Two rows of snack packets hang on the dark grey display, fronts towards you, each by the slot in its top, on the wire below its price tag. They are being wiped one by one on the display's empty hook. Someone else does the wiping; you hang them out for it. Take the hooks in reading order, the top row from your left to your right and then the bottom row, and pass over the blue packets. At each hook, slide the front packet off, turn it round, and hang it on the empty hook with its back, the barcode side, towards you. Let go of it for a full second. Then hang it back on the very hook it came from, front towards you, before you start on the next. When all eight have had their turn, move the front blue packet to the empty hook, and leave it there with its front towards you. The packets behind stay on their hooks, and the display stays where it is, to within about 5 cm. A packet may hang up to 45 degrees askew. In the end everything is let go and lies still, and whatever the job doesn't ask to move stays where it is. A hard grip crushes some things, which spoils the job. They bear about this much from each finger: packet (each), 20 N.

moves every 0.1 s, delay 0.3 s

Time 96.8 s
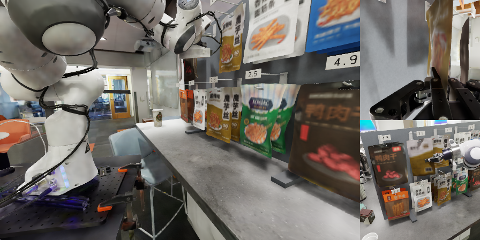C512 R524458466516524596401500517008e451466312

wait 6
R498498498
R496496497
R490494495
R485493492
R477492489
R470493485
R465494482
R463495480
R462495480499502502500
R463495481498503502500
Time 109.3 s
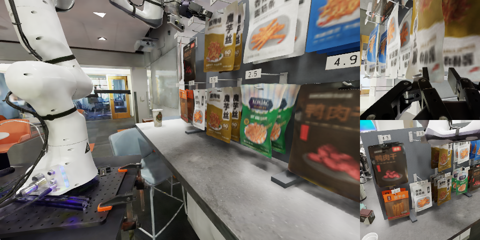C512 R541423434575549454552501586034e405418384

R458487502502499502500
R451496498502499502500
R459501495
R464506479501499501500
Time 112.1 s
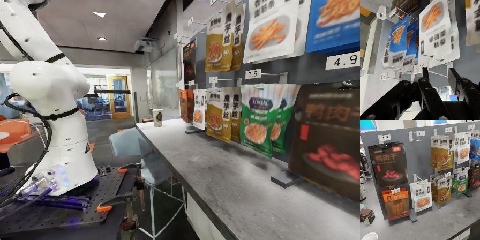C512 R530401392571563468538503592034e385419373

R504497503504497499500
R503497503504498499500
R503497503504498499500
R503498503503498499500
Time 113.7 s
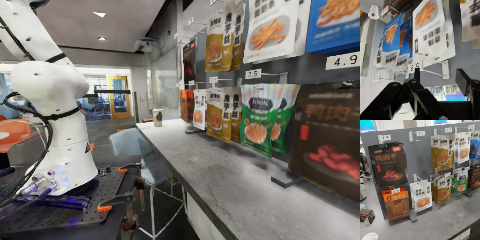C512 R535403393573563474535499594058e389418372

R539524493499503498500
R530518493499503498500
R530520492499504498500
R531521491499504498500
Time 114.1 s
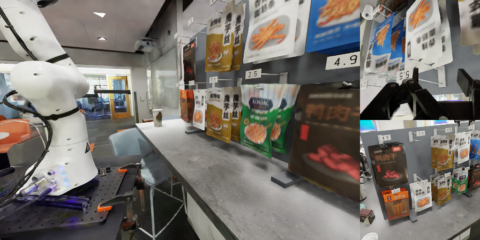C512 R547410394572564475533500594060e396417373

R528519491499504497500
R529522490499503498500
R529524489499503498500
R524522488499503498500
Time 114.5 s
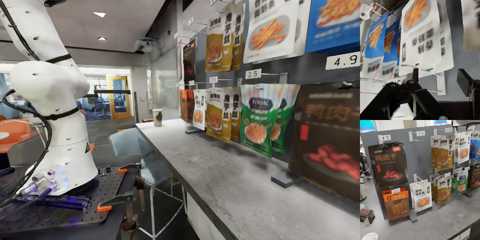C512 R556417394572564474533500594060e402417374

R520519488499503498500
R514514488499503498500
R509511489499503497500
R506509489499503497500
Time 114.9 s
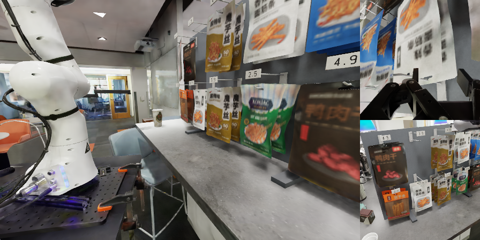C512 R565424392572564474534500594060e408417374

R505509488499503498500
R505510488500503498500
R506510487500503498500
R502508485499504496500
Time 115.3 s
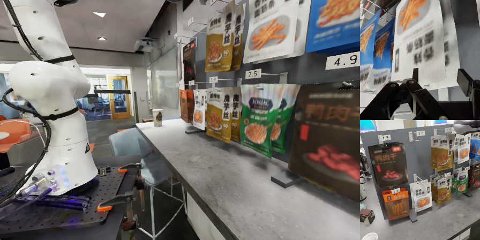C512 R568428391572564474534500594060e410417374

R496505483498506495500
R491503482497507493500
R486502481496508492500
R482503480496508491500
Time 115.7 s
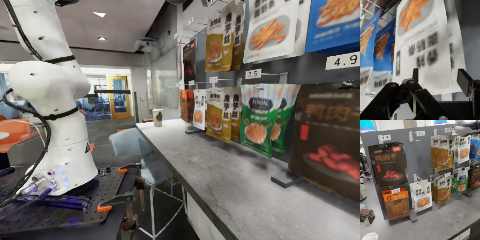C512 R571430388573563473535500594060e411417374

R479504480496508491500
R479511482496508491500
R480517485496507492500
R484526490497505493500
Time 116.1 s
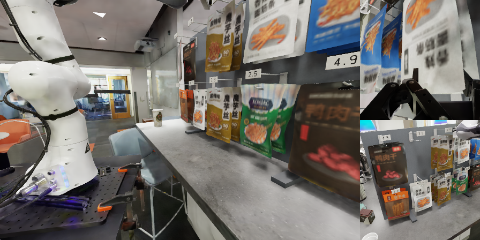C512 R570431385575558468540500592060e409417374

R487531493498504494500
R490534495498503495500
R491534496498503496500
R492531497498503496500
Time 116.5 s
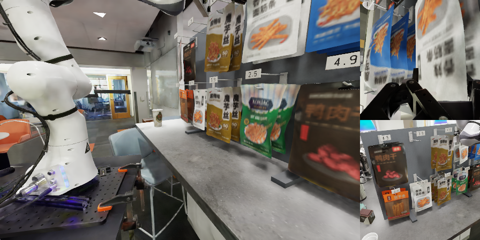C512 R568435382577552462544500590060e405417374

R493527498498502497500
R493518497499502497500
R494515497499502497500
R495513496499502497500
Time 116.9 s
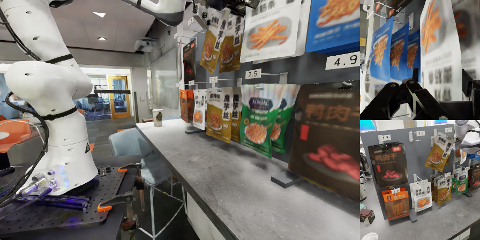C512 R567445383577550461545500589060e404417375

R495513497499501497500
R496510497499501497500
R496509497499501497500
R497509496499501498500
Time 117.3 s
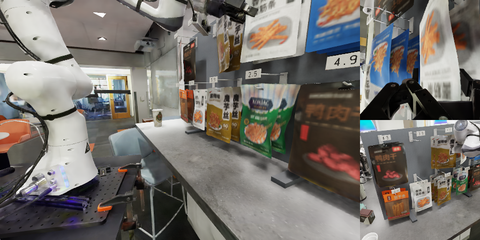C512 R567451383577550460546500589060e404417375

R497510497
R497510497499502498500
R498508497499502497500
R498506497499502497500
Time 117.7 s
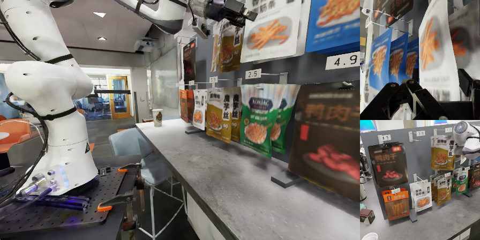C512 R567453383578549461545500589060e404417375

R498504496
R497502496
R497501495
R497501496
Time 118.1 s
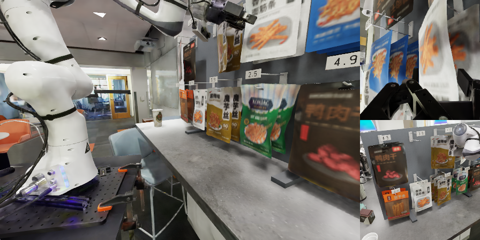C512 R567455384578549460546500589060e405417375

R497501496
R497501497
R497499498
R497498499
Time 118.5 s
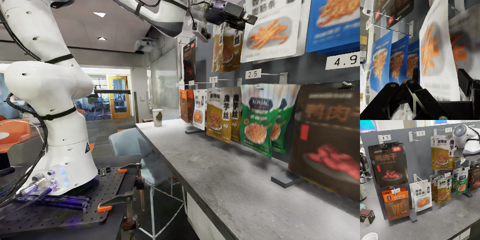C512 R567455383578548459547500589060e405417376

R497498500
R497498500
hold
hold
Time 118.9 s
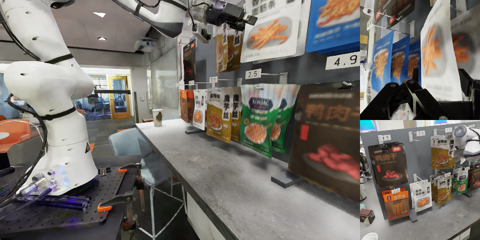C512 R567456383578547459547500588060e404417376

hold
hold
hold
hold
